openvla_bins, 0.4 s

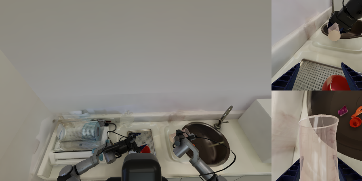R 370 374 1191, 28 -1 96, 26 96 -6, 63. L 54 374 1085, 86 -17 47, 44 72 -54, 89. Camera 1191, -3 -69 -72

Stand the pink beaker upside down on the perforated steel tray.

90 123 124 141 122 128 140 128 128 128 128 128 128 217
